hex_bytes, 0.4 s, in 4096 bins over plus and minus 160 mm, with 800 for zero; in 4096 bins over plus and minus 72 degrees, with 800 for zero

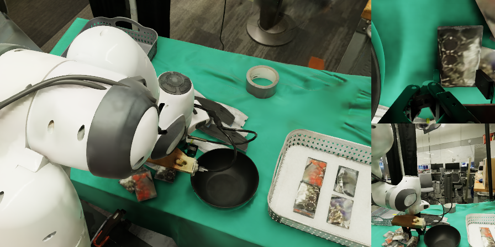R -42 953 520, -5 100 3, -96 -5 27, 46. Camera 961, 0 83 56, 100 0 0

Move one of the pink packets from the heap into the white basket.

8017F876E80080080099F
